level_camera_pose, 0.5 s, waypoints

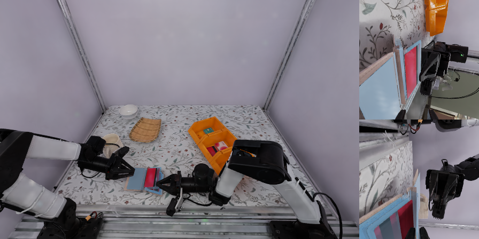R -88 601 315, -100 8 6, -8 -100 0, 3. L -204 567 353, 95 31 -8, 31 -95 0, 21. Camera 666, -1 64 77, 100 1 0
R478650329400508506492400500003 L449642338595531492531405500021

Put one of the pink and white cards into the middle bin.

R478650329400508506492400500000 L454647339594532494532405500022
